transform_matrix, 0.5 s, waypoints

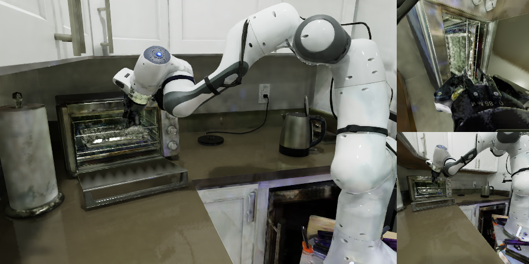R 759 3 214, 64 -34 -68, -55 42 -72, 33. Camera 86 787 457, 43 -86 -27, -90 -44 0
matrix: -0.537 -0.547 0.643 0.759 -0.840 0.420 -0.344 0.003 -0.082 -0.724 -0.685 0.214; gripper: 0.033

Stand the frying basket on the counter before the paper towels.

matrix: -0.526 -0.574 0.627 0.772 -0.847 0.420 -0.326 0.003 -0.076 -0.703 -0.707 0.213
